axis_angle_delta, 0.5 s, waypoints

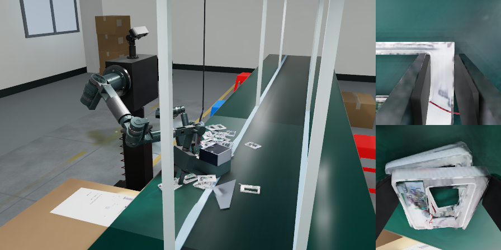R 388 -309 34, -19 -28 -94, 79 -61 3, 64. L 353 21 16, 31 -26 -92, -65 -76 0, 16. Camera 947 -1675 866, -32 88 -34, 94 34 0

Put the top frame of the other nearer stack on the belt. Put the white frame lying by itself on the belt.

right position: 0.0 0.0 1.2; gripper: 2.3
left position: 0.0 0.0 1.2; rotation: 0.95 0.31 0.02 0.1; gripper: 0.0
